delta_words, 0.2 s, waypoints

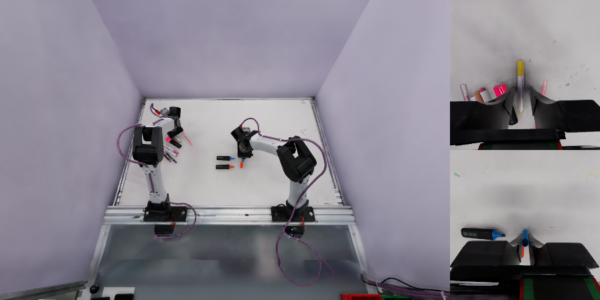R 92 950 477, 0 94 34, 100 0 1, 15. L -313 958 634, -38 82 42, 75 0 67, 35. Camera 975, -1 88 48, 100 1 0

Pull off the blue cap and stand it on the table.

R right 2 down 1 near 2 tipnear 1 close 15 L up 5 near 3 tipaway 0 close 32
